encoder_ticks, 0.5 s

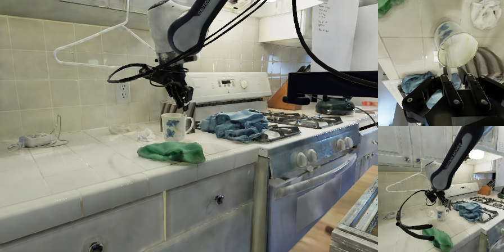R joints 25 26 -14 -108 -29 135 127, 649 59 131, 15 -40 -90, 98 -2 17, 31. Camera -28 669 249, 71 -67 -20, -69 -73 0
2332,2347,1887,820,1722,3579,3490,31

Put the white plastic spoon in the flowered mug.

2368,2254,1888,801,1729,3495,3481,30
